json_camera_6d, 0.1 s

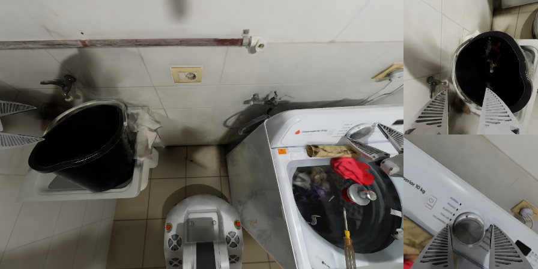R 603 -2 515, -1 -62 78, 80 -48 -37, 88. L -473 -28 387, -13 -11 99, 12 98 12, 78. Camera 560, 1 -36 -93
{"right": {"position": [0.603, -0.002, 0.515], "rotation": [-0.600, -0.621, -0.503, 0.800, -0.475, -0.367], "gripper": 0.088}, "left": {"position": [-0.473, -0.028, 0.387], "rotation": [0.984, -0.137, 0.118, 0.122, 0.985, 0.122], "gripper": 0.078}}

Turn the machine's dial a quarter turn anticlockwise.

{"right": {"position": [0.605, 0.016, 0.499], "rotation": [-0.602, -0.625, -0.497, 0.798, -0.479, -0.365], "gripper": 0.090}, "left": {"position": [-0.473, -0.028, 0.387], "rotation": [0.984, -0.136, 0.118, 0.121, 0.985, 0.122], "gripper": 0.080}}
